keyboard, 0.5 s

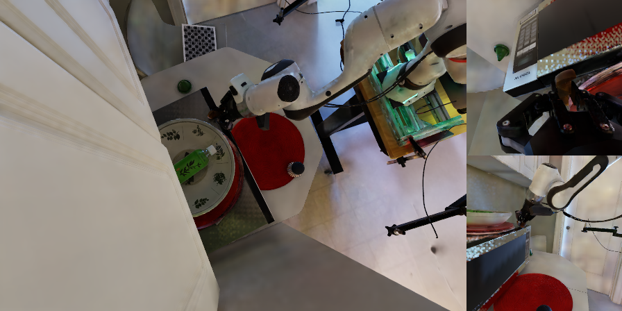R -58 921 290, -58 81 5, -10 0 -100, 24. Camera 1249, 0 99 15, 100 0 0

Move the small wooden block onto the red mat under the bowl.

> x12
